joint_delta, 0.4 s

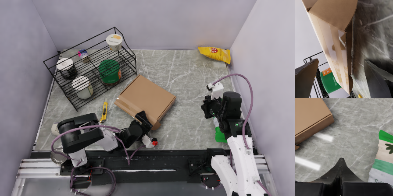R joints -1 39 42 -38 -17 -10, 231 -265 196, 79 28 -55, 33 -94 -1, 0. L joints -67 100 22 48 -26 80, 236 21 46, 71 -55 -45, -31 33 -89, 85. Camera -181 21 963, 51 -3 -86, -2 -100 2

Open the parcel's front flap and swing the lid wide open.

R470537575451514493500 L512311578277497503501
